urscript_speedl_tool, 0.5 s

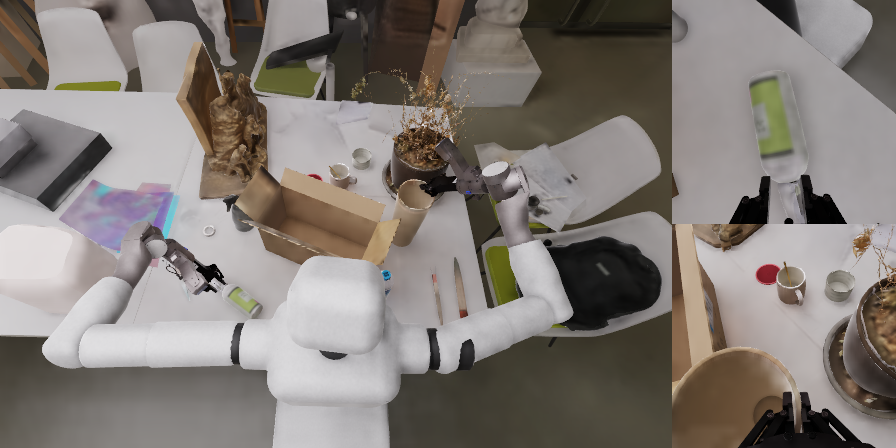R 291 907 657, -56 71 44, 66 6 75, 6. L -372 1094 388, 44 88 -20, -71 21 -67, 28. Camera 1215, 1 87 49, 100 -1 0

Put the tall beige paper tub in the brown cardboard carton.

speedl(in_tool([0.000, 0.000, 0.000, 0.00, 0.00, 0.00]), a=5) # right
rq_move(255) # right
speedl(in_tool([-0.085, 0.088, -0.007, -0.22, -0.24, 0.15]), a=5) # left
rq_move(152) # left
